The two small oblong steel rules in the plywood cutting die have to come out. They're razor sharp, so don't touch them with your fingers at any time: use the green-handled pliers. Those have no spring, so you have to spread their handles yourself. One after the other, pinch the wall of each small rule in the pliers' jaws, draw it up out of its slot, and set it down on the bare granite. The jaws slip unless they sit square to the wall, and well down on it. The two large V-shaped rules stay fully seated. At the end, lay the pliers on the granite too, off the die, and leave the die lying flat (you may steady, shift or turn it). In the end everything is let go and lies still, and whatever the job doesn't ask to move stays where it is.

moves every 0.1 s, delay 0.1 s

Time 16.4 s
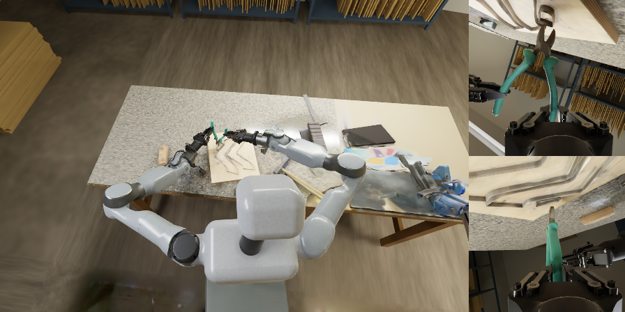C560 R476773445412528539454476414018e612724361 L460774457555503583421532552014e376728331

R504501504 L496500501
R504501503 L497500500
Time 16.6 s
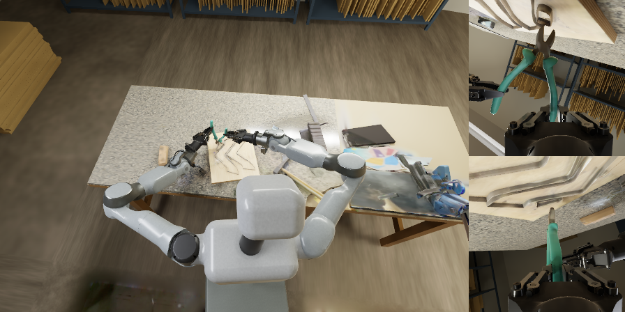C560 R477773445412528539454476414018e612724361 L460774457555503584420532551014e376728331

R503501503
R503501503
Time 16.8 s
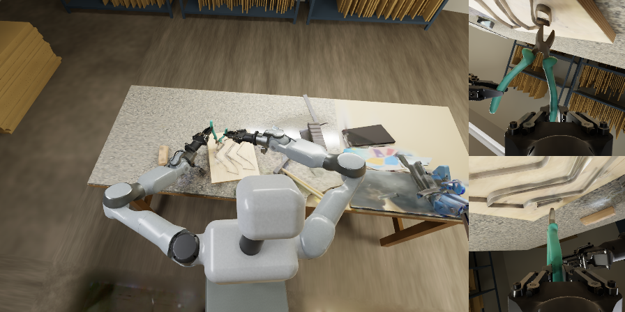C560 R477773445412528539454476414018e612724361 L459774457555503584420532551014e376728331

R503501503
R503500503
R503500503
R503500503
R503500503
R503500503
R503500503
R502501502500498501490 L500500500500498500490
R502501501500496501490 L500500500500497499490
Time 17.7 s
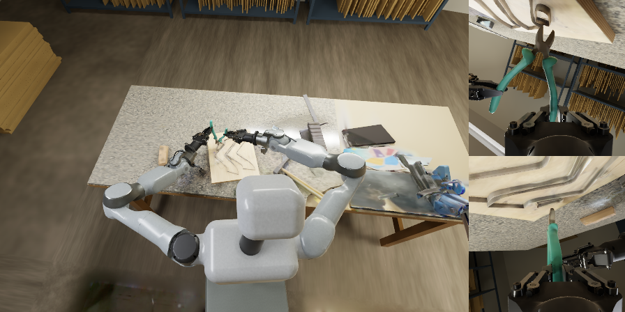C560 R477773446412528538455476414018e612724361 L459774457553503584419532550014e376728331

R502501502500495502490 L501500499499495499490
R502501503501494502490 L501501499499493499490
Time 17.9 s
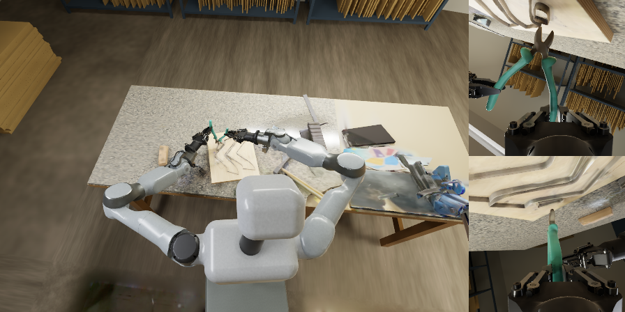C560 R478773446410527535458476412018e611724362 L458774458550503586418533547014e376728331

R501506502501496502490 L503505498499496500490
R499511500 L504511498
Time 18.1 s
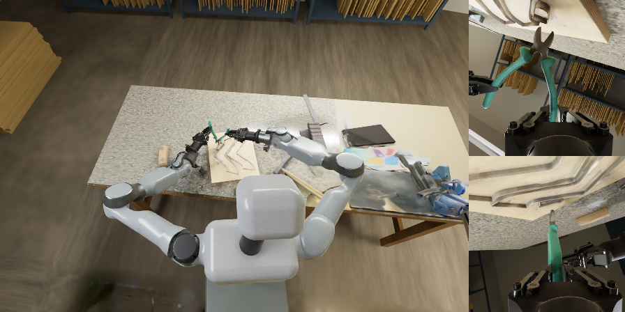C560 R479774447409525533461476411018e610725362 L458774458547503588416533543014e376729331

R498512498 L504513498
R498510498 L505511498e501509501
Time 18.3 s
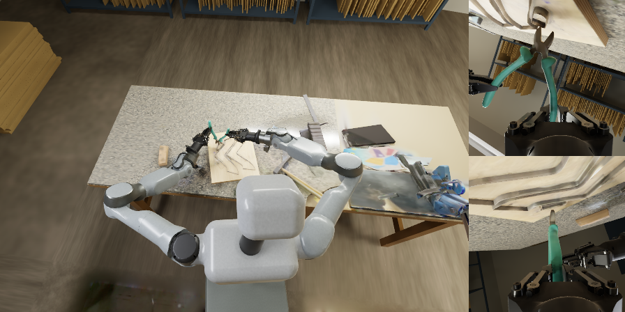C560 R479777447409525533461476411018e610726362 L458777458547503588416533543014e376730332

R494503501497499495490 L509503497503503505490e501505501
R489499503494497490490 L513498495505504510490
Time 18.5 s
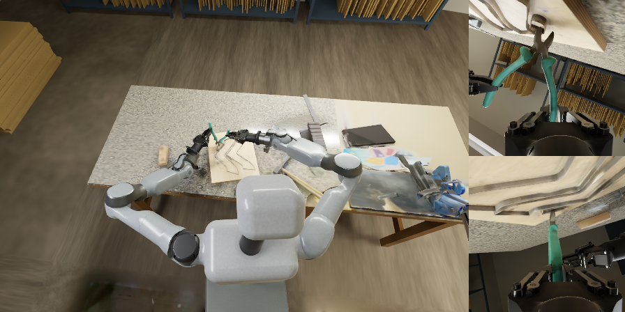C560 R479778447409528532461475411018e609725363 L458778457548503588416530545015e376730332

R485493506494496487490 L515494495507504513490
R485493506494495486490 L516494494507504513490
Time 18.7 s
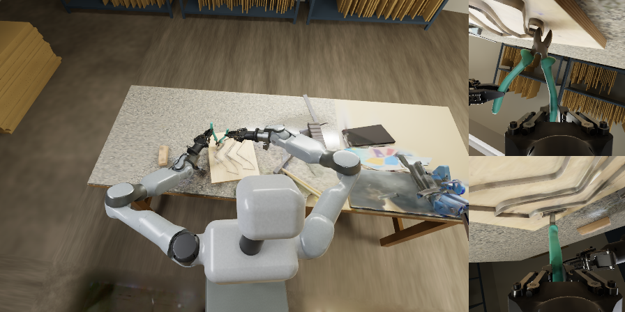C560 R477777448412537528461474412018e606722365 L460777456549503587414520548015e377730333

R485495505495496488490 L516495494506504511490
R485497504496497490490 L515496494505503510490
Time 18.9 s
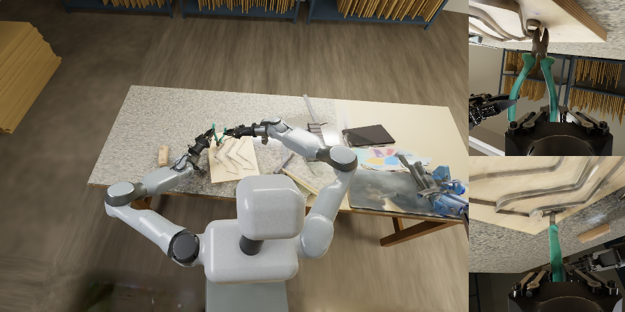C560 R474776450415546524461473412018e601718368 L463776455551504586414511551015e377728333

R489498502498498494490 L512497495503502506490
R493499500 L510498496e499506498
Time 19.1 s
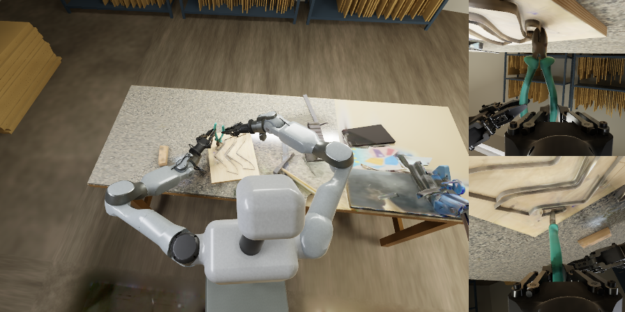C560 R473776451417551522460473412018e598715369 L464776455551504586414505551015e377728333

R496500499 L509499496e499508497
R497500498 L508498496
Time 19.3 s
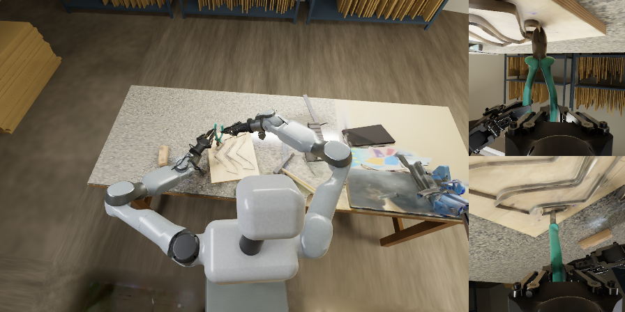C560 R472776451417551522460473412018e597715370 L464776455551504586414504551014e377729333

R497499498 L508497496
R497498498 L508496496
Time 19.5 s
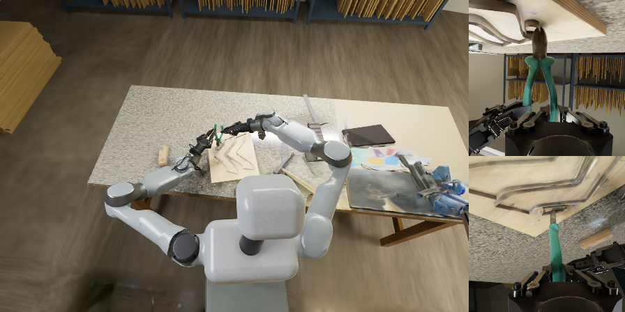C560 R472776451417551522460473412018e597715370 L464776455551504586414505551014e377729333

R497494498 L508492496
R498490498 L508488497
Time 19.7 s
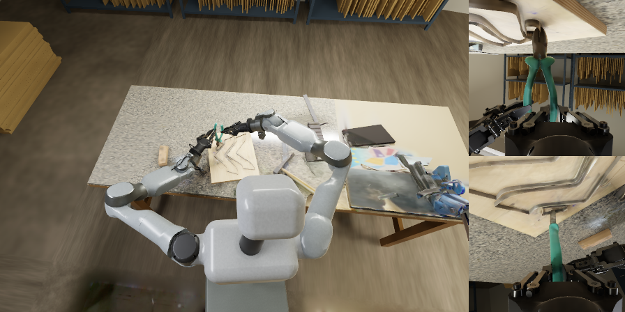C560 R472776451417552522460473412018e597714370 L464776455551505586414504551014e376729332

R498485499 L507483497
R497481499 L507479498
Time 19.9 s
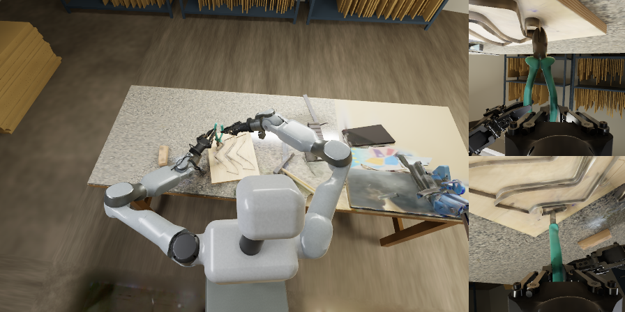C560 R472774450417552522460473412018e597713370 L464774455551505586414505551014e376728332

R498481499 L507479498
R498485498 L508483497
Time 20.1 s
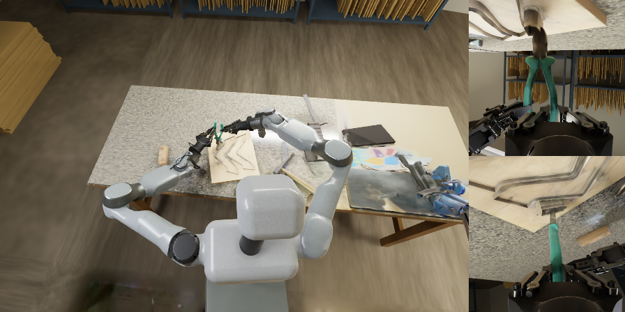C560 R472770451417552522460473412018e597712369 L464771455551505586414505551014e376727331

R498491498 L508489497
R498495498 L508493497
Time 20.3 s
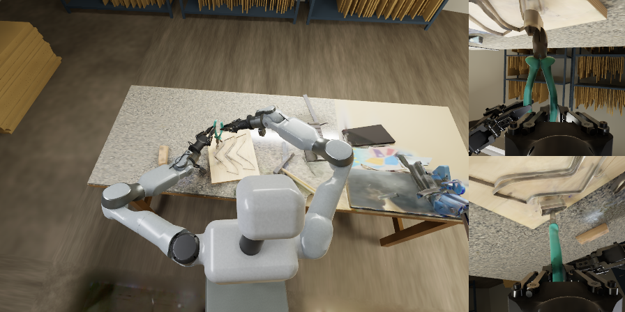C560 R472769451417552522460473412018e597712369 L464769455551505586414504551014e375727330

R498498498 L508496497
R498498498 L507496497
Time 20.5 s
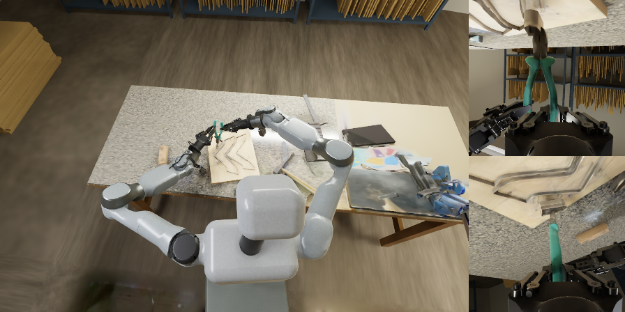C560 R472768451417552522460473412018e597711369 L464769455551505586414505551014e375727330

R498498498 L507496497
R498498498 L507496497
R498498498 L507496497
R498498498 L507496497
R498498498 L506496498
R498498498 L506497498
R498498498 L506497498
R498499498 L506497498
R498499498 L506497498
R498498498 L506497498
R498499498 L505497498
R498499498 L505497498
R498499498 L505497498
R498499498 L505497498
R498499498 L505497498
R489499494 L497497494
R481499489 L488497489500502499490
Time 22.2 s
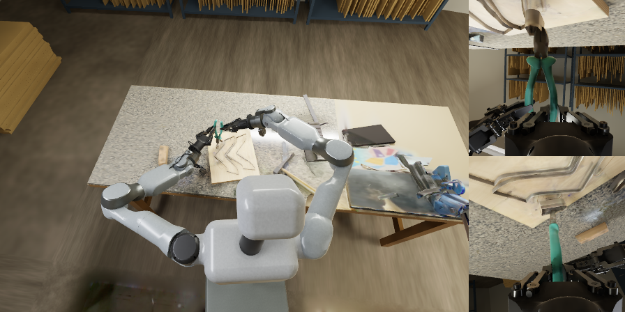C560 R471768450417551522460473412018e597711369 L464768454552504585414505552015e374726329

R467499482501501500490 L474498482500503499490
R458500477501502500490 L465500478500504500490
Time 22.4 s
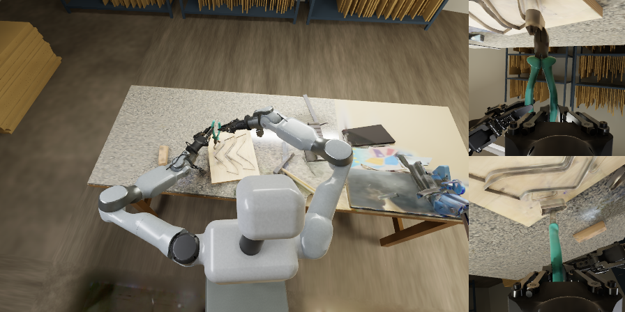C560 R466768448417551523459473413018e595711370 L458768451553504585415505553015e372726324

R451501473501502500490 L458500475500504500490
R448501472500503500490 L455500474501503500490
